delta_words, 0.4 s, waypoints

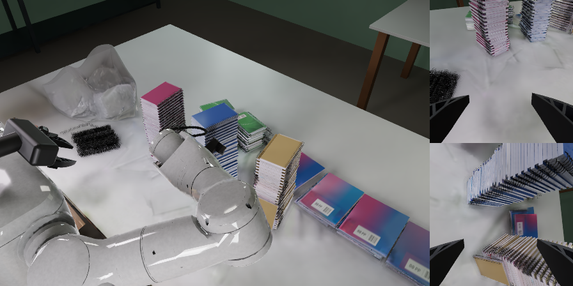R -12 784 780, 32 75 58, 63 -63 46, 89. L -501 884 942, 75 58 31, 38 0 -93, 90. Camera 1038, 0 66 75, 100 1 0

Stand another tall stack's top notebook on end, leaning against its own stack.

R left 27 up 67 away 43 tipaway 9 cw 20 tipleft 13 open 1
